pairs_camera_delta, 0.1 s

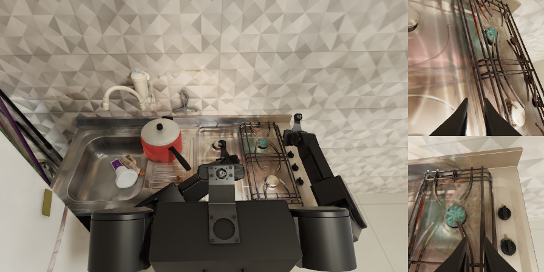R 384 2 1133, -11 -8 99, 99 7 12, 19. L 145 114 1096, 54 -7 84, 81 -23 -54, 18. Camera 1092, 0 -69 -72

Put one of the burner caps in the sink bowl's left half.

R: position x=+10 y=+2 z=-1 rotation rx=+0.1 ry=+0.8 rz=+0.4 grip=+1 | L: position x=-18 y=-13 z=+23 rotation rx=+2.7 ry=-3.8 rz=+6.0 grip=+2
